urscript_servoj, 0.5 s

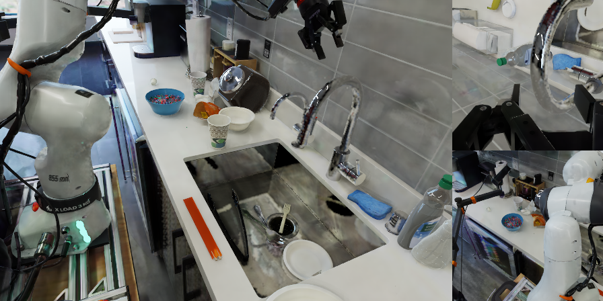R joints 55 25 -51 -82 -26 101 2, 667 -1 597, 11 -69 -72, -12 71 -70, 61. Camera 116 -611 798, 34 75 -57, 93 -37 6
servoj([0.9547, 0.4373, -0.8848, -1.4340, -0.4478, 1.7603, 0.0301])
rq_move(80)

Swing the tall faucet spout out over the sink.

halt
